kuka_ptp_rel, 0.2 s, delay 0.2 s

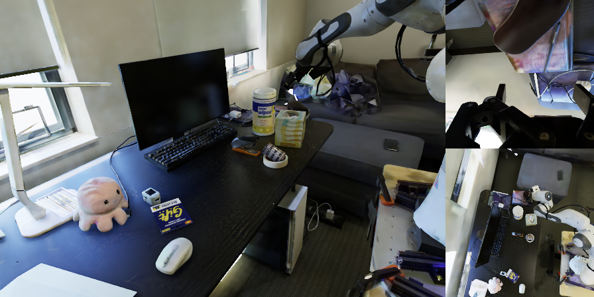R joints -69 57 26 -73 -16 160 -29, 579 -668 202, 49 -33 -81, 33 93 -17, 87. Camera 183 612 521, 49 -75 -45, -85 -52 -6

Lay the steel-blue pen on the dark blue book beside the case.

PTP_REL {A1 -0.03, A2 0.17, A3 0.09, A4 0.19, A5 -0.13, A6 -0.03, A7 0.06}
GRIP(87.5)
